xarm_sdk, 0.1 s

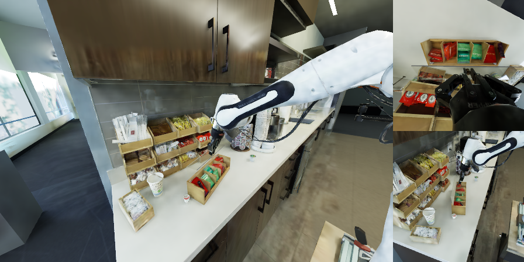R 620 103 206, 24 10 -97, -35 94 1, 20. Camera 150 506 545, 80 -51 -31, -55 -84 -4
arm.set_servo_cartesian([620.5, 103.4, 205.9, 179.7, 14.8, -159.4])
arm.set_gripper_position(189)

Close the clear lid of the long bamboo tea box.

arm.set_servo_cartesian([572.9, 84.2, 169.5, 179.9, 15.1, -159.3])
arm.set_gripper_position(4)
